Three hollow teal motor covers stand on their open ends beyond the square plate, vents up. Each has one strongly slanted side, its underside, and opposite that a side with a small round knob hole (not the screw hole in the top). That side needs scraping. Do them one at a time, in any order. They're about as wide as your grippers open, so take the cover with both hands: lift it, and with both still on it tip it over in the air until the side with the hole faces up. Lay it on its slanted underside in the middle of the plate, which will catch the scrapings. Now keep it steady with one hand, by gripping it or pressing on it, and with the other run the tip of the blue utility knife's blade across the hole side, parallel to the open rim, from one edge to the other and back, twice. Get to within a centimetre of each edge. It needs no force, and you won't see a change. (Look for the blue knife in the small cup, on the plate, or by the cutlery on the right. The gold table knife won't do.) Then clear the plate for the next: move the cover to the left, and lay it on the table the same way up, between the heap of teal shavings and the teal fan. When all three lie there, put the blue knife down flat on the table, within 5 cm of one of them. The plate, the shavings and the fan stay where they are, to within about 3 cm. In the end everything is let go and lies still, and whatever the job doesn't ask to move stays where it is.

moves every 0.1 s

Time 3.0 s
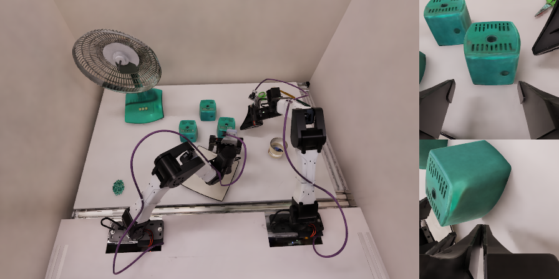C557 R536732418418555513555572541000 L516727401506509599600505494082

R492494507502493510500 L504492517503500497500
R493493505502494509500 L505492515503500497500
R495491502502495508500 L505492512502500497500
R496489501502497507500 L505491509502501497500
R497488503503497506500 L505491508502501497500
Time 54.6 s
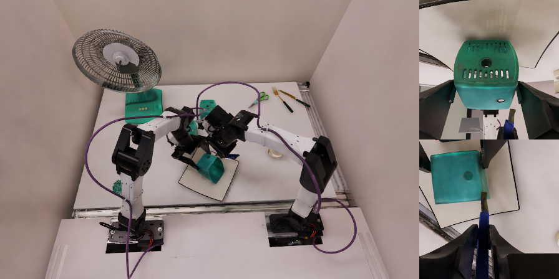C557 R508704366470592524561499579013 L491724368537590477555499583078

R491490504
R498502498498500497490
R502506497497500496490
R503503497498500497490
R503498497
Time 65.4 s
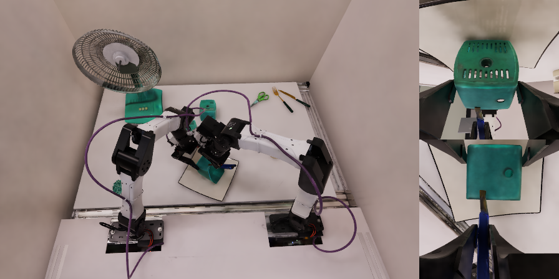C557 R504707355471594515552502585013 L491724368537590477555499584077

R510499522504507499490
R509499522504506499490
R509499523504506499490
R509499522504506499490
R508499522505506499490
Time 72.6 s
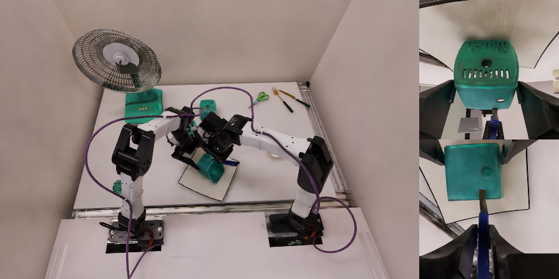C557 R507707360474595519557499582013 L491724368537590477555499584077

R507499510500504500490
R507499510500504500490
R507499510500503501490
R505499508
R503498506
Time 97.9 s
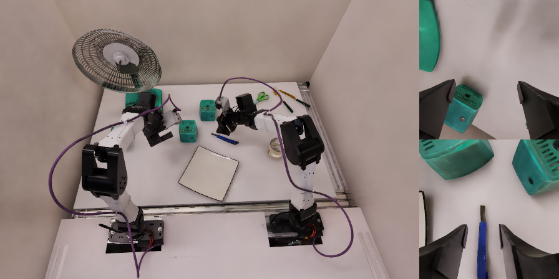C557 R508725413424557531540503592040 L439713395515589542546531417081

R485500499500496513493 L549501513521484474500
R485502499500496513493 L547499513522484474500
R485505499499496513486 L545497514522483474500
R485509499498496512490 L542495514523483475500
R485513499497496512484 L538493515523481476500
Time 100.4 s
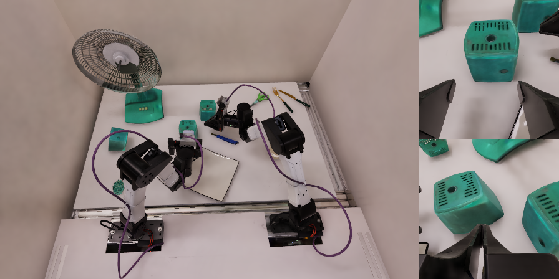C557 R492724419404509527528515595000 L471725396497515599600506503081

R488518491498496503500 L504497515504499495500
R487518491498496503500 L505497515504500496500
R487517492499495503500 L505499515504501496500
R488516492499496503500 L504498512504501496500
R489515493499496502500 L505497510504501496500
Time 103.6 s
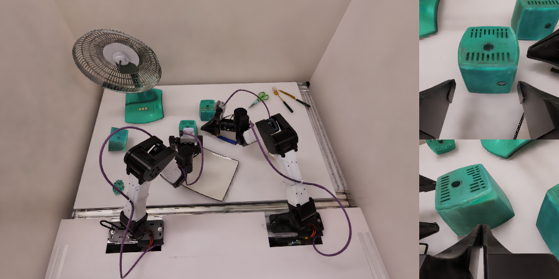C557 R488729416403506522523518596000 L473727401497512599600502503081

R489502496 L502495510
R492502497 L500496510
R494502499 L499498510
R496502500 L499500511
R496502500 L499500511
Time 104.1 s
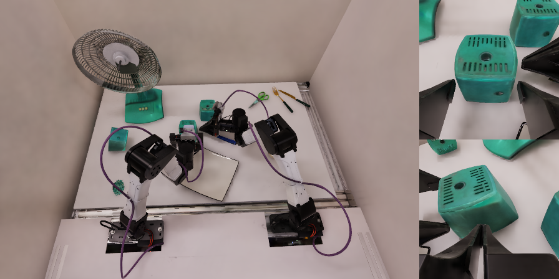C557 R486730416403506522523517596000 L473726405496511599600501504081

R496502500 L499501509
R496502500 L499501506
R496502500 L499500503
R498503499 L499500502
R500504500 L499499502
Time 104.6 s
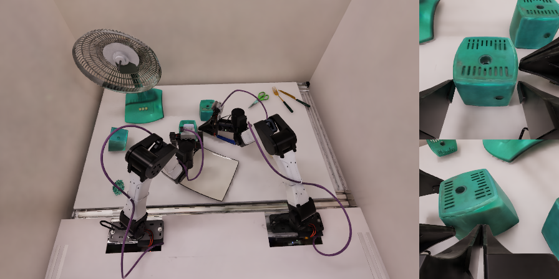C557 R485729416403506522523517596000 L473726406497511599600500503081

R501505500 L499499502
R501505500 L499499502
R501504500
hold
hold
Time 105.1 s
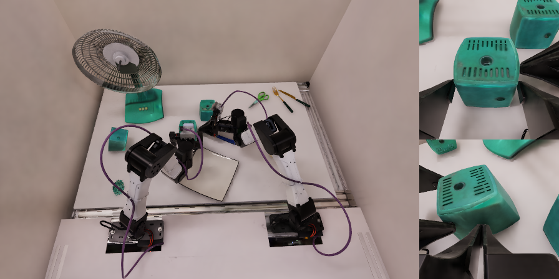C557 R485730415403506522523517596000 L473726406498511599600500502081

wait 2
L500499500501499500473
L500499500501499500473
L500499500501499500478
L500499500501499500478
L500499500500499500478
R490499500
R480499500
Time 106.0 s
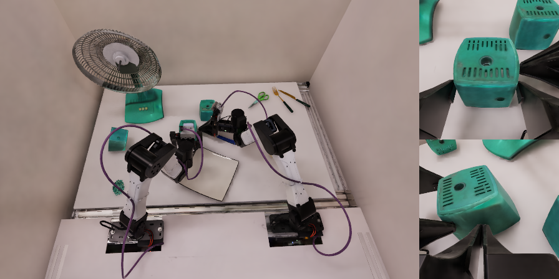C557 R484730416403506523523517596000 L473726407498511599600500502077

R481488498499501500500 L499489498
R486481494 L497479496
R491474486496500498500 L496472489498501501490
R491463481496499498500 L493465483496501501490
R491458480498498499500 L496463483495500500490
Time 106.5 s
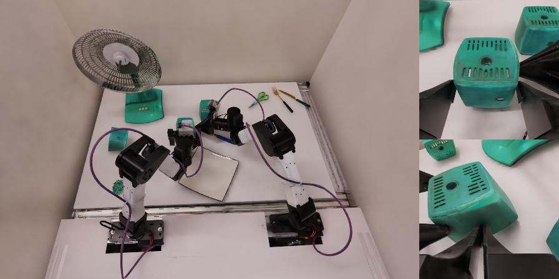C557 R480725415403507524525518595000 L470718405494512599600502506077

R492462479 L499468486493499499490
R494475480497498498500 L502481486489499499490
R496487479495498497500 L505490485487499500490
R497489478494498497500 L505492484486499499490
R496486477496498498500 L504489483486498498490
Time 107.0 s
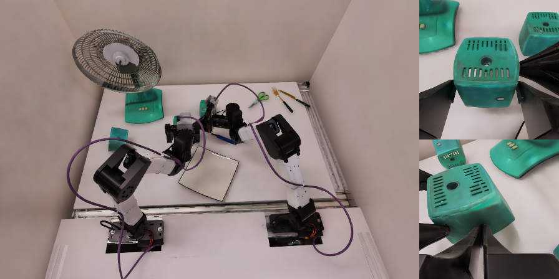C557 R479717412403508523524519595000 L469710402489522597599505510077

R496483477497498498500 L504487484487497497490
R496481477497498498500 L503486483487497496490
R497482476497498498500 L503487482487497496490
R497484474497497498500 L503489481486497496490
R497485473497497498500 L503490480486496496490
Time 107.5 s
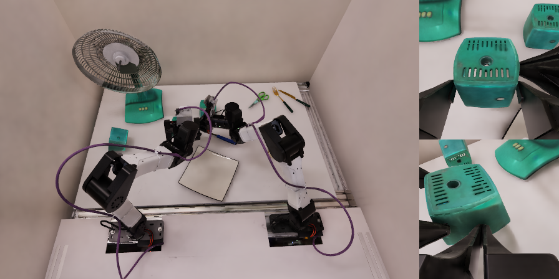C557 R478713408403510523524521595000 L468705398484536592599505515077

R497485473497497498500 L503490479486496495490
R498485472497497498500 L504493478484496495490
R498485471498496498500 L505496476483496494490
R499485470498496498500 L507499476482495494490
R500486469498496498500 L507503474480495494490
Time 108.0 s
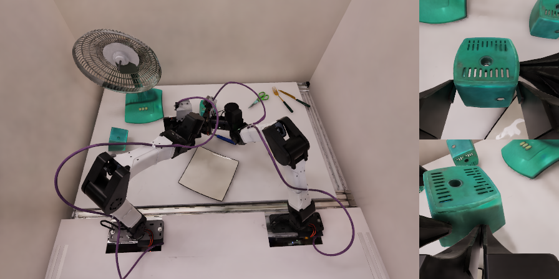C557 R478710403403512522524522595000 L469701394478550584597506522077

R501489467497496497500 L508505473479494494490
R502490467497496497500 L509507473478494493490
R503491465497495497500 L509506471477492492490
R504490463498494497500 L509505469477491491490
R506489460498493497500 L509504469475489490490
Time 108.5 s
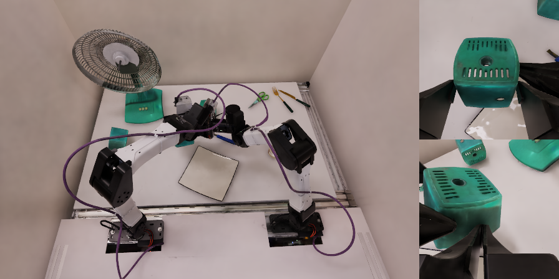C557 R480709396403516520524525594000 L471698389475568569595505530077

R507490458498492497500 L509504468474487489490
R509491456498491497500 L510505469473486488490
R510493455499490496500 L510507469473485487490
R511495455499489496500 L513508469472484485490
R512496455500488496500 L514508469473484484490
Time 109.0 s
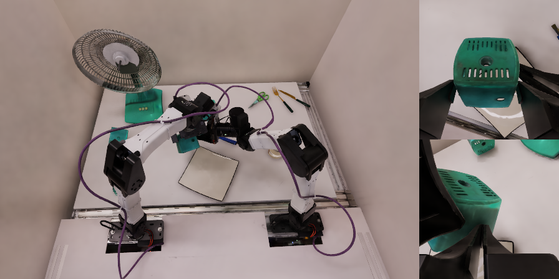C557 R484707388404521518523527593000 L475698382476587544591504542077

R515497457500488496500 L517509471473484484490
R518499459500488496500 L519509472474484483490
R520501461499489496500 L520510474475484482490
R522503464499489497500 L521511476475483481490
R523504465499489497500 L522513477476483481490
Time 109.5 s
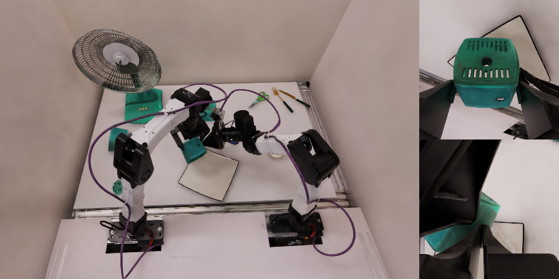C557 R490708380404526514521527594000 L480701376487598516584502555077

R523506466499488497500 L521515479476483481490
R522508467499488496500 L522518481477483481490
R522509467499488496500 L522519484478483480490
R520511468499487496500 L520521484478483480490
R519513469499487496500 L520523485478483479490
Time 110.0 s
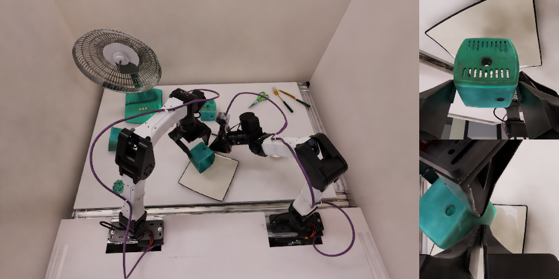C557 R497711376405531509518525595000 L486707371507600493573500568077

R516515472499487496500 L517523487479483479490
R514516474500488496500 L515521488480484480490
R511512476499489497500 L513515490484488484490
R510512480499491498500 L511511492487490487490
R511512483498491498500 L510509492489492489490
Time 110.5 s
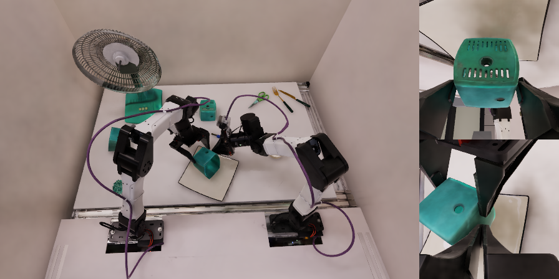C557 R500714375406535506514522597000 L489714370525595481564499577077

R510512484497491499500 L508509492490492490490
R510513485497491499500 L506509491490492491490
R508513486496492499500 L505509491490492492490
R508514487496492499500 L504508490490493492490
R507513488496493499500 L503507490490493493490
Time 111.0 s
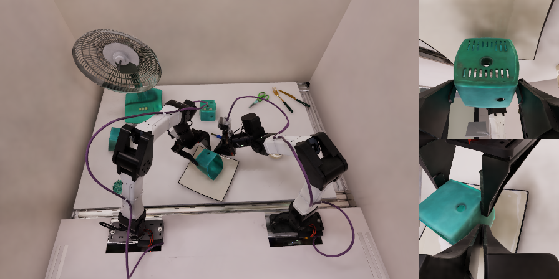C557 R502717375407536503511520597000 L491717369533592479560497580077

R506510488496493499500 L502504490490494495490
R504507488496494500500 L501501490491495496490
R503504488496494500500 L500500490491496497490
R502503488496494501500 L500500490492496497490
R502503487496494501500 L500500490492496497490
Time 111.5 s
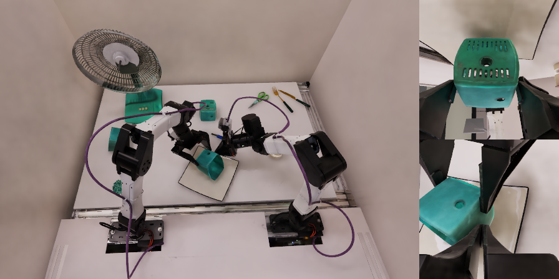C557 R503718375407537502511521597000 L491718369536590477558497581077

R502503487496494501500 L500500491492497498490
R502503489497495501500 L500499493495498499490
R502502491498496500500 L500499496497499499490
R501502493498497500500 L499499497
R501502495 L499499499
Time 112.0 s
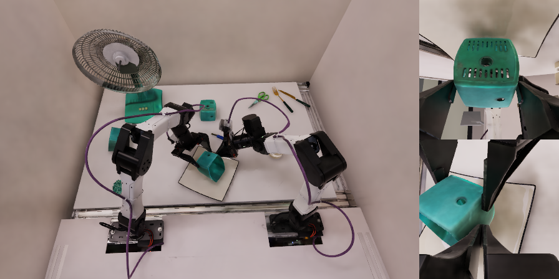C557 R504718373407536498507523597000 L492718367539588473556500583077

R500501497
hold
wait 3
R500506500 L499504502
R500511500 L499508502
R500515500 L499511502
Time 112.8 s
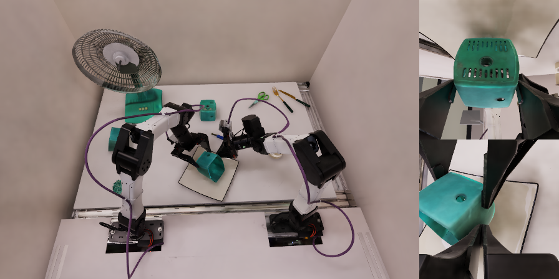C557 R504720372407537496506524597000 L491718367539588473556501583077

R500517500 L499514501
R501514500 L500514501
R501512500 L500514501
R505505511504504501500 L501512501
R509499521505506502500 L501509501
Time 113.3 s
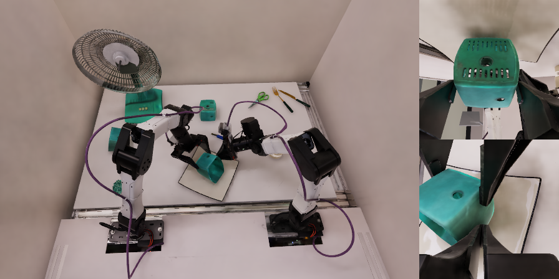C557 R504724373407537496506525597000 L491721367539588473556500583077

R511494535508511502514 L501507501
R512491547510514502510 L500507499
R509490549512515502509 L499506497
R508490556513516502524 L498506495
R508489562514518501525 L498506495
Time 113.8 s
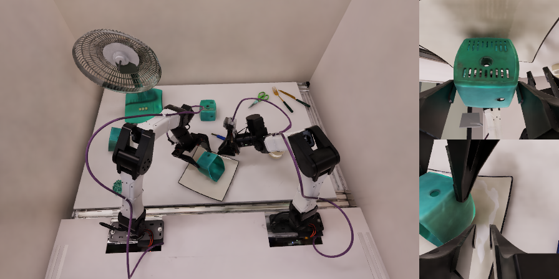C557 R507724383406534506514520597025 L491722368540588475556498583077

R509488562514518501519 L498505495
R509492563514519501506 L499503497
R509495560514518501505 L500501498
R508497557513518500500
R508495549512516500500
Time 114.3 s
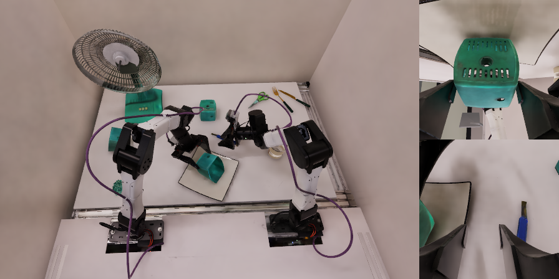C557 R509727397408533521526513596040 L491723368539588474556500583077

R506495542512515500500
R505496537512514501500
R505498534511513501500
R505499531509513500500
R505497528509512500500
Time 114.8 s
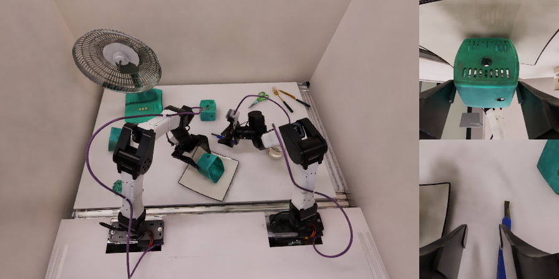C557 R510730403410532529533508594040 L491723368539588474556500583077

R505496527509512500500
R505497526509511501500
R505499524508511501500
R505498522507510501500
R505494520506510500500
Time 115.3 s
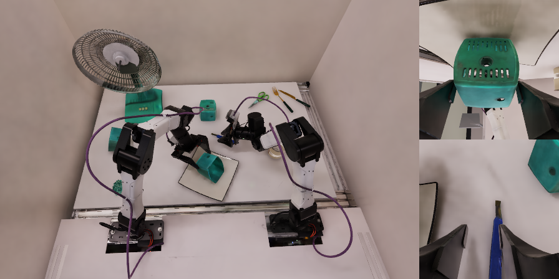C557 R510733405411531533536505593040 L491723368539588474556500583077

R505492519506509500500
R505491518506509500500
R506491517506508501500
R505491517506508501500
R505491516505508501500
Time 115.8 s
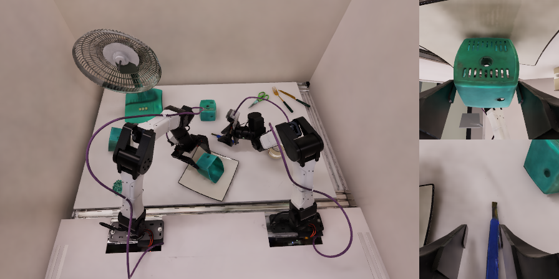C557 R510732407411530535538503592040 L491723368539588474556500583077

R504493513504507500500
R504495510503505500500
R503497506502503500500
R502498503
R501499501
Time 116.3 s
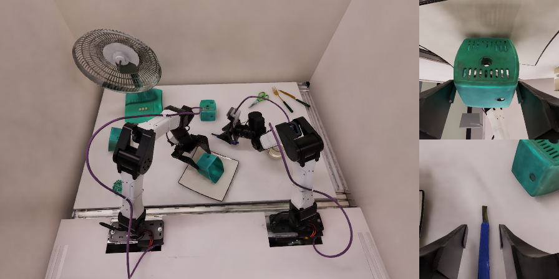C557 R510731410413529541543500590040 L491723368539588474556500583077

hold
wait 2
R502504499 L500501501
R502507499 L500501501
R502513498 L500502500
R501517497
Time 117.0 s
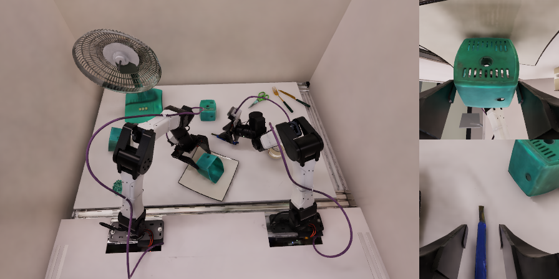C557 R511731411414528542544499590040 L491723368539588474556500583077

R501519495
R501515495
R501512495
R500513495
R500515494
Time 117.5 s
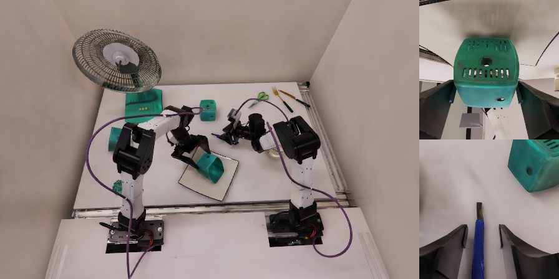C557 R511734411414528542544499590040 L491723367539588474556500583077

R500518493
R500515493
R500511494
R500508494
R500507494
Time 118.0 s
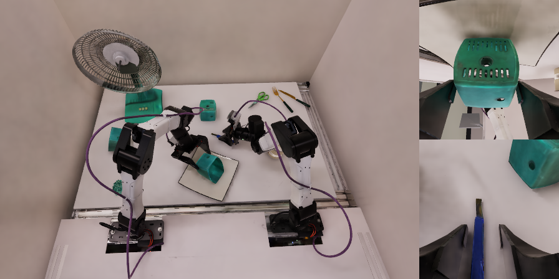C557 R511737411414528542544499590040 L491723368539588474556500583077

R500508494
R500508493
R500508494
R500505495
R499502497
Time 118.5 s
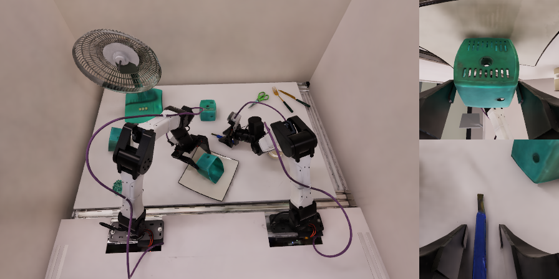C557 R512739410414529542544500590040 L491723368539588474556500583077

R499500498
R499499498
hold
hold
hold
